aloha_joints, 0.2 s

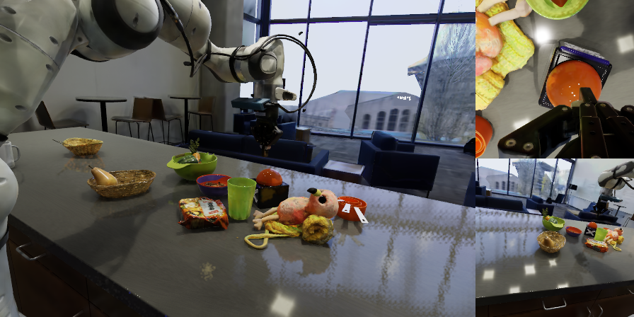R joints -5 34 -12 -73 6 107 8, 699 -183 179, -1 -2 -100, 43 90 -2, 0. Camera -123 -466 387, 88 41 -26, 43 -90 4
[-0.095, 0.586, -0.217, -1.282, 0.107, 1.873, 0.136, 0.00]

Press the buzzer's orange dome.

[-0.125, 0.680, -0.209, -1.147, 0.136, 1.825, 0.122, 0.00]
